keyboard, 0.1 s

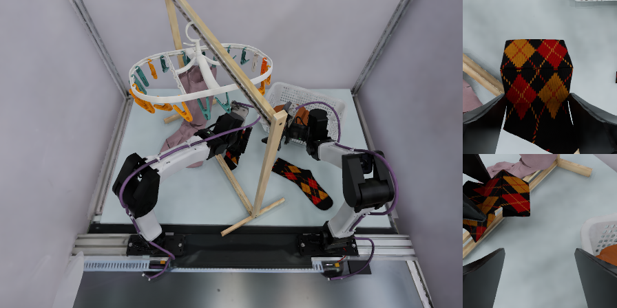R 134 808 584, -88 20 43, 45 5 89, 85. L -4 813 550, 27 67 70, 92 4 -39, 74. Camera 967, -1 86 51, 100 2 0

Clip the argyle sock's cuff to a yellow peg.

R> a7 f2 w2 q1 j1 L> x40
